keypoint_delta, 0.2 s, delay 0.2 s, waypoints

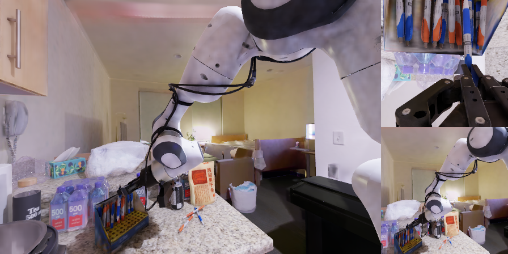R -267 235 546, -87 47 16, -16 4 -99, 8. Camera 417, 0 -1 100, 100 2 0

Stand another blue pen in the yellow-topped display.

R499502500502503494504502510
